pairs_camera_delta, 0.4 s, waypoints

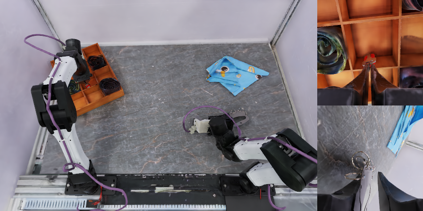R 291 53 1008, 9 -49 87, 4 -87 -49, 22. L -341 -114 1079, -14 9 99, 92 -34 17, 2. Camera 955, -4 -49 -87

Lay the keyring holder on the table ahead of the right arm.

R: position x=-3 y=+37 z=-13 rotation rx=-11.4 ry=-0.3 rz=+0.5 grip=-1 | L: position x=-7 y=-21 z=+26 rotation rx=+3.0 ry=-0.1 rz=+1.2 grip=-1
